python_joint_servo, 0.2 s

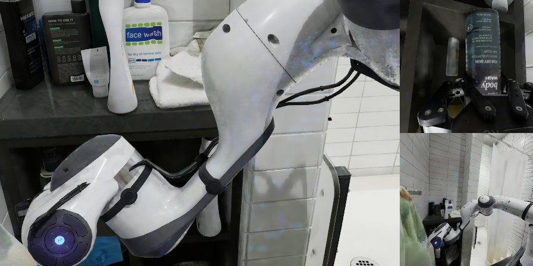R joints 18 79 41 -74 -137 119 122, 653 520 121, 89 2 -45, -4 100 -3, 59. Camera -39 474 599, 84 -28 -47, -31 -95 0
arm.servo_j([0.319, 1.370, 0.722, -1.293, -2.398, 2.076, 2.131])
arm.gripper.move(0.059)

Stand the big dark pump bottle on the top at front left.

arm.servo_j([0.310, 1.325, 0.718, -1.395, -2.502, 2.141, 2.186])
arm.gripper.move(0.019)
